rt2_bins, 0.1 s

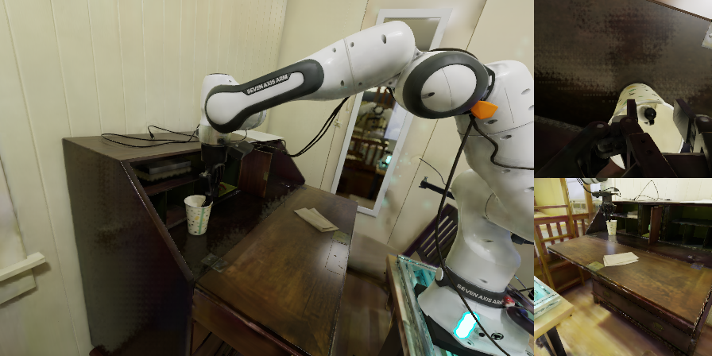R 710 84 133, -2 -1 -100, -24 97 -1, 38. Camera 353 600 427, 32 -89 -32, -91 -38 16

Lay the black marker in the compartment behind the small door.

0 128 128 126 128 128 128 144
